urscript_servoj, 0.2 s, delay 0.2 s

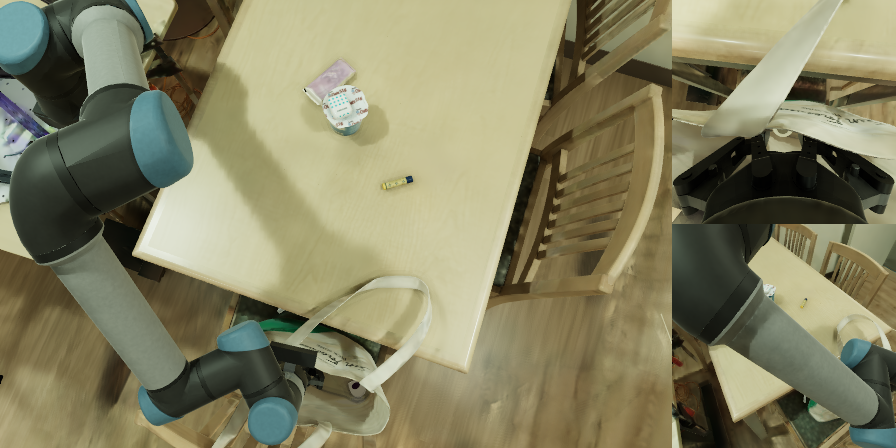R joints -227 -30 72 -118 -80 -143, 610 -385 -38, -3 29 -96, 100 10 0, 45. Camera 681 -322 1119, -7 21 -97, 95 31 0
servoj([-3.9534, -0.5189, 1.2511, -2.0589, -1.3900, -2.5031])
rq_move(119)

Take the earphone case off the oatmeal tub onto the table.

servoj([-3.9592, -0.5676, 1.2297, -1.9983, -1.3924, -2.5066])
